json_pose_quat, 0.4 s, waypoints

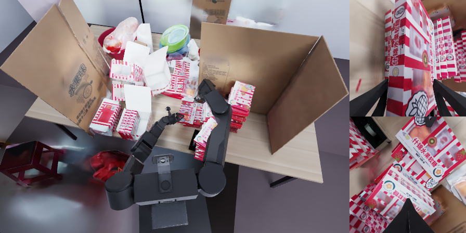R 597 -310 261, -6 11 -99, 88 47 0, 0. L 585 -140 94, 36 -83 -43, -17 -51 84, 62. Camera -158 -43 1390, 50 -3 -86, -11 -99 -2
{"right": {"position": [0.597, -0.310, 0.261], "rotation": [0.056, -0.514, -0.855, -0.032], "gripper": 0.000}, "left": {"position": [0.585, -0.140, 0.094], "rotation": [0.495, 0.845, 0.015, 0.202], "gripper": 0.062}}

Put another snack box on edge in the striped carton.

{"right": {"position": [0.596, -0.310, 0.261], "rotation": [0.059, -0.516, -0.854, -0.031]}, "left": {"position": [0.579, -0.154, 0.137], "rotation": [0.488, 0.849, 0.013, 0.202], "gripper": 0.042}}
